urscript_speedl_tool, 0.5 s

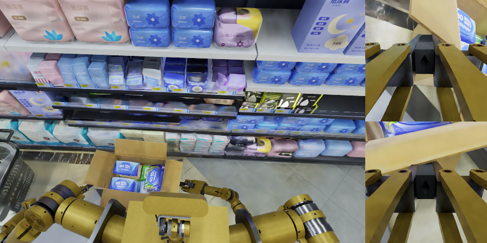R -34 1422 452, -69 64 35, 45 0 90, 0. L -616 1435 456, 44 61 66, 86 -51 -10, 0. Camera 1728, 0 83 56, 100 0 0

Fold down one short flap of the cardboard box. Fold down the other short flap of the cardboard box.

speedl(in_tool([0.076, -0.025, 0.002, 0.00, 0.00, 0.00]), a=5) # right
rq_move(255) # right
speedl(in_tool([0.032, 0.068, -0.030, 0.00, 0.00, 0.00]), a=5) # left
rq_move(255) # left
